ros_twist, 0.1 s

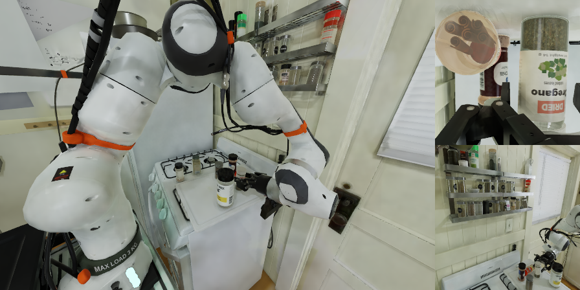R 477 -61 134, 15 95 -26, -99 16 1, 61. Camera 17 -368 500, 66 66 -36, 71 -70 1

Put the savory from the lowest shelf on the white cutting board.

twist: {linear: {x: -0.006, y: -0.032, z: 0.046}, angular: {x: 0.00, y: 0.00, z: 0.00}}
gripper: {position: 0.061}
